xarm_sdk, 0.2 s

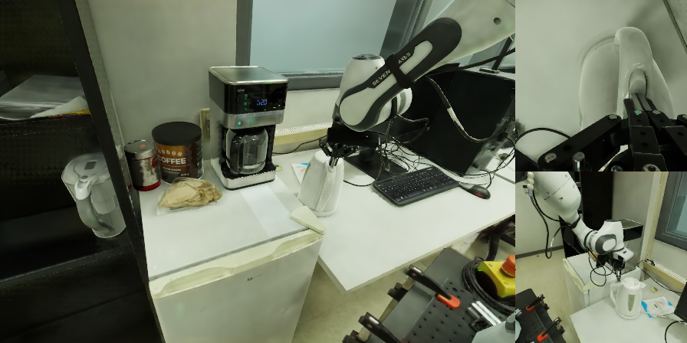R 565 -156 244, 10 -11 -99, 71 70 -1, 0. Camera 162 498 659, 65 -53 -55, -59 -80 7
arm.set_servo_cartesian([564.9, -155.6, 244.2, -179.5, 8.4, 134.8])
arm.set_gripper_position(4)

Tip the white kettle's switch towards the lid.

arm.set_servo_cartesian([561.6, -148.6, 277.6, -179.9, 8.7, 135.0])
arm.set_gripper_position(0)
